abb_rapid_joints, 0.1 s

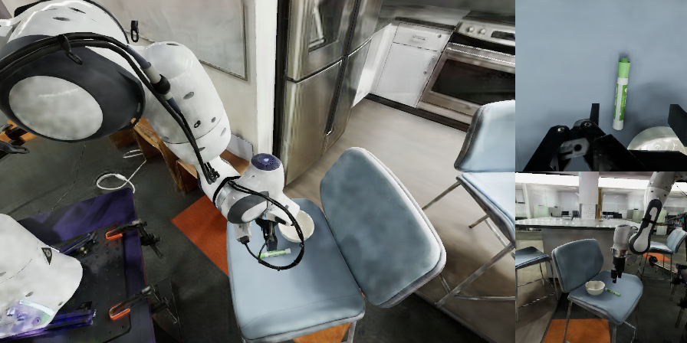R joints -12 49 5 -117 -21 167 23, 550 -43 117, 1 -1 -100, 22 97 -1, 72. Camera 349 -415 849, 30 64 -71, 90 -44 -2
MoveAbsJ [-11.9,48.8,4.6,-117.4,-21.1,166.9,23.3], vmax, fine, tool0;
g_MoveTo 72.1;

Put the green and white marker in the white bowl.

MoveAbsJ [-13.0,51.7,5.3,-113.8,-20.4,165.9,22.6], vmax, fine, tool0;
g_MoveTo 72.9;
